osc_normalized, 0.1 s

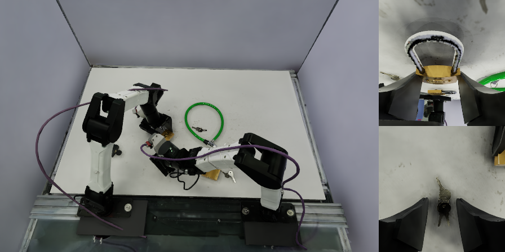R 186 102 33, 42 59 -69, 82 -58 1, 42. L 324 109 22, -16 -20 -97, 81 -58 -2, 57. Camera -188 -23 925, 53 2 -85, 3 -100 -1

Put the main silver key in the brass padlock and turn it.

[0.000, 0.000, 0.000, 0.000, 0.000, 0.000, 0.04, 0.002, 0.001, -0.001, 0.000, 0.000, 0.000, 0.64]
